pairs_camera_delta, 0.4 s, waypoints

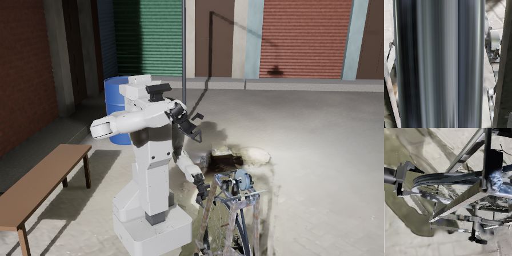R 19 56 1820, 49 69 54, 48 30 -82, 89. L 109 496 2171, 32 69 -65, -93 12 -34, 83. Base. Head 0 41. Camera 1840, 0 -94 -34

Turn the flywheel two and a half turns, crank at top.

R: grip=+1 | L: position x=-11 y=+53 z=+48 rotation rx=-8.7 ry=+0.9 rz=-3.3 grip=+1 | base forward=+0 left=+0 turn_left=+0.0
